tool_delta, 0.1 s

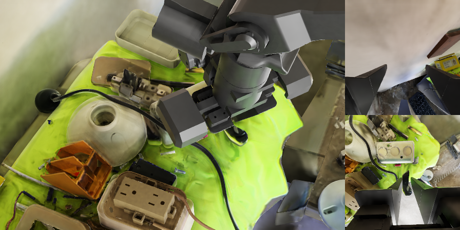R 59 726 453, -7 99 14, 89 0 45, 17. L -489 514 9, -54 62 56, 73 2 68, 86. Camera 806, -2 84 54, 100 2 0

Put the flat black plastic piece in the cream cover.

R549498489499504489495 L500500500500500500500
